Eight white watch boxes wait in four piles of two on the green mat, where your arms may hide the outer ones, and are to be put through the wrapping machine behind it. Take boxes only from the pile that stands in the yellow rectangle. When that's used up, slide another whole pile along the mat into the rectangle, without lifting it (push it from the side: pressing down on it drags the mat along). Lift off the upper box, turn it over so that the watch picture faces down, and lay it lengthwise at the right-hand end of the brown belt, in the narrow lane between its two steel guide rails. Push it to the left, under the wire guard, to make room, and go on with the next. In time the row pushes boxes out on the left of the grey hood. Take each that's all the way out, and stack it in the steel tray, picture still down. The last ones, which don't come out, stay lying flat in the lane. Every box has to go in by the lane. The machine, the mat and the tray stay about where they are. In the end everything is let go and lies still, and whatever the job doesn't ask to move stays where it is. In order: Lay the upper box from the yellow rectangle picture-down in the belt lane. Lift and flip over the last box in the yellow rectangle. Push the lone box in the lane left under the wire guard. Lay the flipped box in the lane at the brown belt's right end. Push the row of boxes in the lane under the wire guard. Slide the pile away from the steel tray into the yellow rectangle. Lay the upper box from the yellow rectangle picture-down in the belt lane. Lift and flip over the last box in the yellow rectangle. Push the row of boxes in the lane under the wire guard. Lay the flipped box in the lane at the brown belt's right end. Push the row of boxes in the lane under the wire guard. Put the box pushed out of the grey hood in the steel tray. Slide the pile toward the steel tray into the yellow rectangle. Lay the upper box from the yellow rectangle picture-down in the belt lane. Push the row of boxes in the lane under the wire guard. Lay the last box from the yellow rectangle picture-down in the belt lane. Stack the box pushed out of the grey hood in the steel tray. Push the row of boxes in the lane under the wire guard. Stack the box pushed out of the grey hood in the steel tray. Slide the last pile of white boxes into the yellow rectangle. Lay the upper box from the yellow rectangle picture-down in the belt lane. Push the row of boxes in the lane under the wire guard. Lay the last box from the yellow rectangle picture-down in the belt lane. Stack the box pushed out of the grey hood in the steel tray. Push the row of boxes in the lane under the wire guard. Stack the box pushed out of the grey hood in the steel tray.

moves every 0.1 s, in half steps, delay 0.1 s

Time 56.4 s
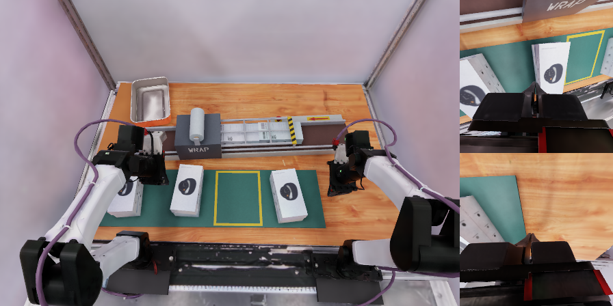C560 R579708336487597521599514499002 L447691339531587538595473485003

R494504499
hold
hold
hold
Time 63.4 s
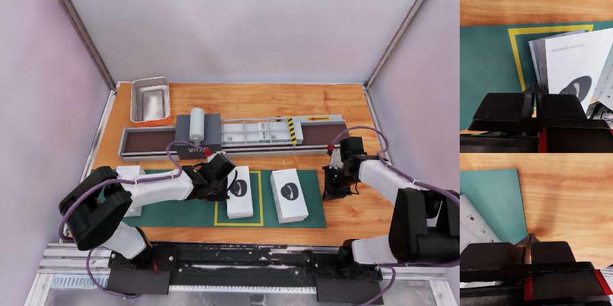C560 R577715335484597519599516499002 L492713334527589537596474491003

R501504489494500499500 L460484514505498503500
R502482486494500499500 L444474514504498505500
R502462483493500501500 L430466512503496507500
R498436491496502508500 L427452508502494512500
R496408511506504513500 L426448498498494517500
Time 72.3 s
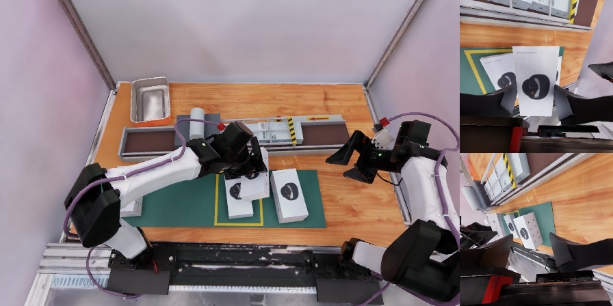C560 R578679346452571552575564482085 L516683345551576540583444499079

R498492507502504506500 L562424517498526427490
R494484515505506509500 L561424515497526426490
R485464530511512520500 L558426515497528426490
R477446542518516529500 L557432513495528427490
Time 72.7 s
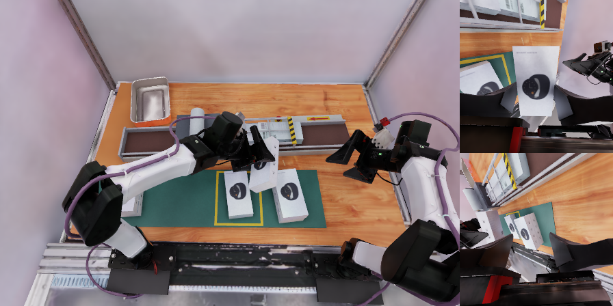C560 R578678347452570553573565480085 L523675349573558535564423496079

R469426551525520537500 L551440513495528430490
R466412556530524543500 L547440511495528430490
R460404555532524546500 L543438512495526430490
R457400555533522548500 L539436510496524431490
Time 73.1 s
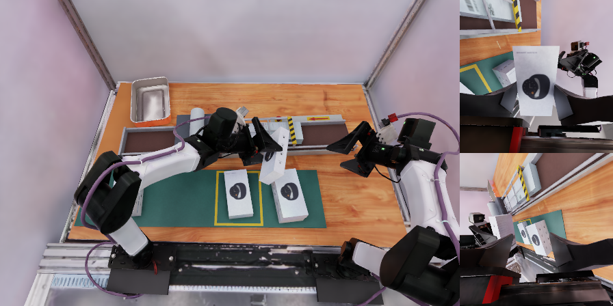C560 R576671354451559564561576478085 L531671354588537528540408497079

R450408553532518546500 L533442509496524434490
R445416550532514546500 L528448506495522440490
R456436538525508534500 L514454499499520454490
R456452528521504529500 L506462498501516466490
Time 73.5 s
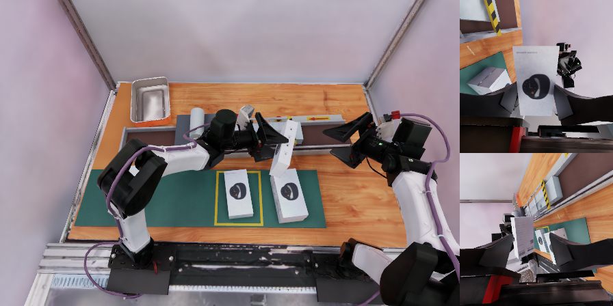C560 R569663360448541575543589481085 L538669358596516522516401503079

R459462523519502523500 L501464494504514473490
R457474517516498520500 L500470497507512477490
R467478514514500517500 L499478498506512482490
R477480513512502511500 L496478498507510487490
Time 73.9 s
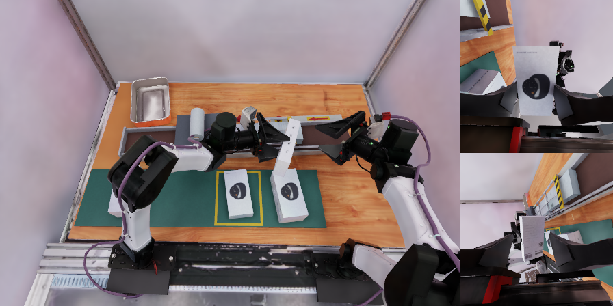C560 R562661362444531576531594485085 L539669358598508520507400506079

R483488511509502508500 L495470497508510488490
R484496505507500505500 L493466498510508487490
R485500504 L493466498511508488490
R485504504504500502500 L493468498511508488490
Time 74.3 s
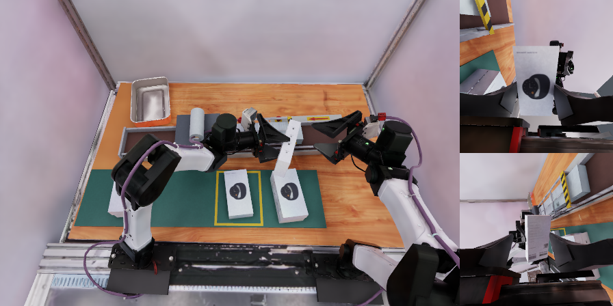C560 R559660363442527577527595487085 L540669358598507519506400507079

R485504504503498503500 L493474498510508490490
R488504504 L496482498508506494490
R494502505 L499492496505504496490
R495502504
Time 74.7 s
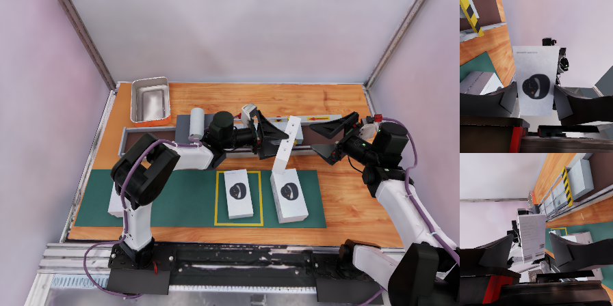C560 R558661362441526576525596487085 L539665359599501516501400502079

R497500505 L502506499
R497500505 L500506500
R497500505 L500506500
R498500504 L500506500
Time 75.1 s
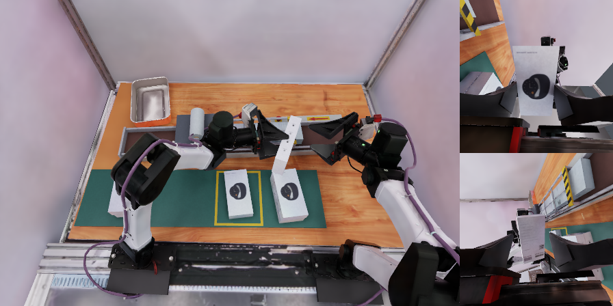C560 R557661362441526576525596487085 L539665358599501515500400501079

R498502504 L500506500
L500506500
L500504500
L500506500
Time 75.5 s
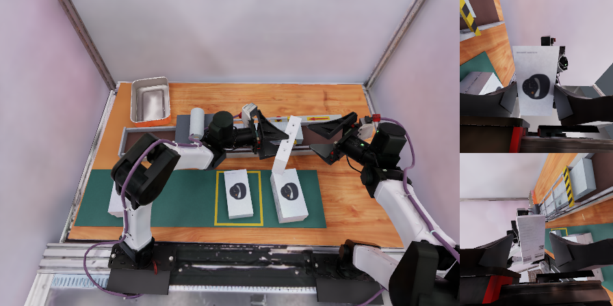C560 R557661363440525576525596488085 L539665358599501515500400501079

L500504503
L500504503
L500504503
L500504500
hold
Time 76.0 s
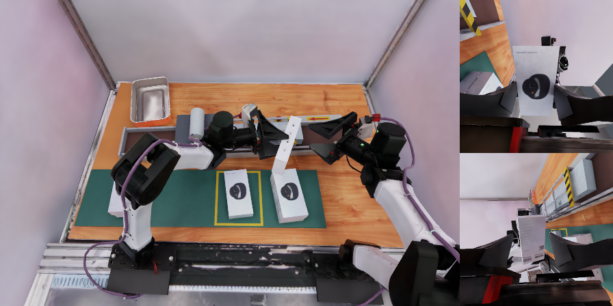C560 R557661363440525576525596489085 L539665358599501515501400501079

hold
hold
hold
hold
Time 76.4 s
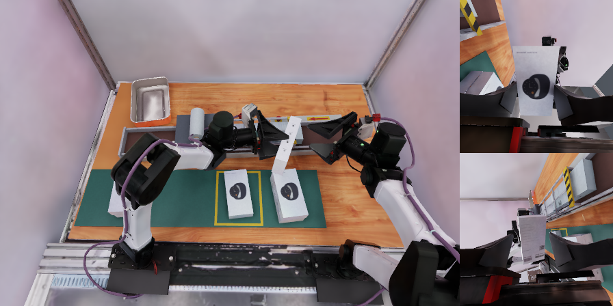C560 R557661363440525576525596489085 L539666358599501515501400502079

R486484511502500499500
R472468523504500499500
R458478524503500500500
R454486526501502502500
R466494522
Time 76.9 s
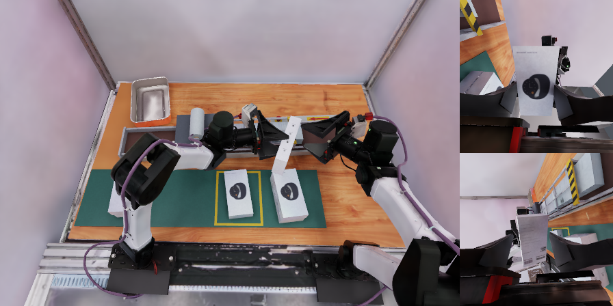C560 R551662364439527574526596487085 L539666358599501515501400502079

R478500520503504500500
R493502516506504501500
R499508511506502498500
R502514506506502501500
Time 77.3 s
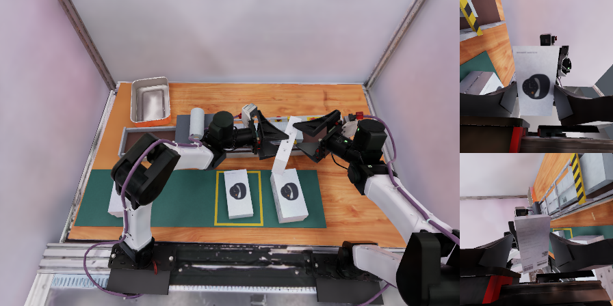C560 R547664365439527574525596486085 L539666358599501515501400502079

R500514503503502503500
R498512504505500506500
R497510505508500509500
R495508507510500515500
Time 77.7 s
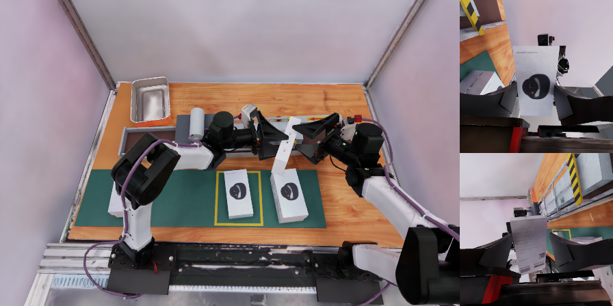C560 R547667366439526575524596487085 L539666358599502515502400503079

R494504505511502520500 L500494500
R492498506512502524500 L500490500
R491492508513502528500 L500488500
R489484506513500528500 L500488500
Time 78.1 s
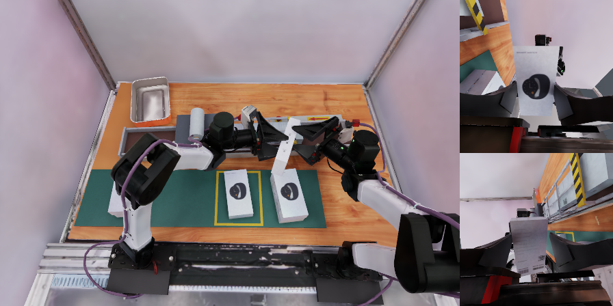C560 R546668366438516577515598491086 L538667358599504516503400504079

R488478504510500528500 L502488499
R491478502508500519500 L502488499
R496480501507500512500 L502490499
R498484501505500506500 L500494500
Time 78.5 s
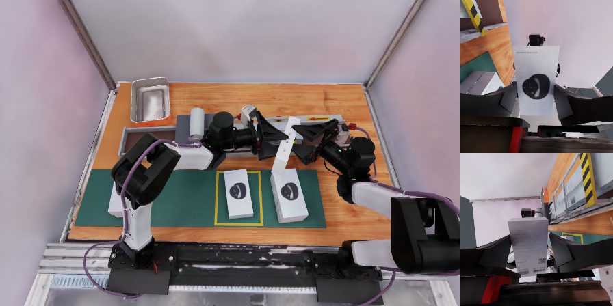C560 R545667367437507577503600494086 L538666359599502516502400502079

R501490502
R501494502
hold
hold
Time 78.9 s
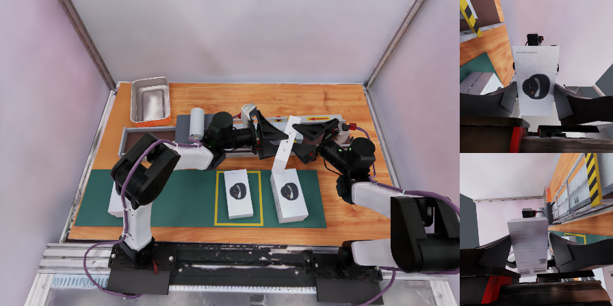C560 R545666367436505577501600495086 L538665358599500516500400501079

hold
hold
hold
hold
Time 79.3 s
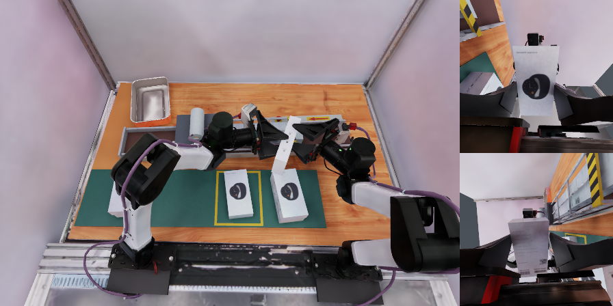C560 R545666367436504577501600495086 L538665358599501515500400501079

hold
hold
hold
hold
